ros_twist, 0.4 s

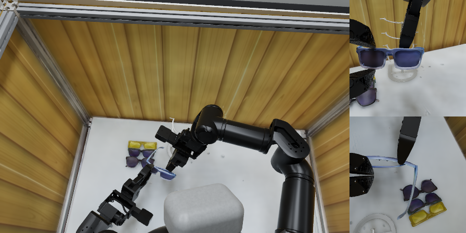R 348 77 175, -12 37 -92, 91 -34 -25, 0. L 337 148 179, 74 -49 -46, -39 23 -89, 40. Camera 41 60 1270, 45 -1 -89, 2 -100 1

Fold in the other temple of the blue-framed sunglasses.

right_twist: {linear: {x: 0.034, y: 0.030, z: 0.024}, angular: {x: 0.19, y: -0.07, z: -0.05}}
right_gripper: {position: 0.000}
left_twist: {linear: {x: -0.027, y: -0.033, z: -0.026}, angular: {x: 0.00, y: 0.00, z: 0.00}}
left_gripper: {position: 0.031}
